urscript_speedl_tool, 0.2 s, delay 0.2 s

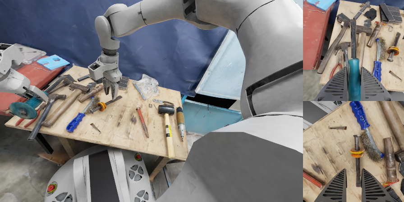R -117 484 504, 2 100 0, -81 1 59, 44. L -376 445 371, 8 92 37, 100 -8 0, 39. Base. Head -27 47. Camera 578, 16 68 72, 97 -23 0

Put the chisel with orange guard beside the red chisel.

speedl(in_tool([0.009, 0.007, 0.031, 0.00, 0.01, -0.02]), a=5) # right
rq_move(158) # right
speedl(in_tool([0.000, 0.000, 0.000, 0.00, 0.00, 0.00]), a=5) # left
rq_move(255) # left
set_base([0.000, 0.000, 0.00])
set_head([0.00, 0.00])
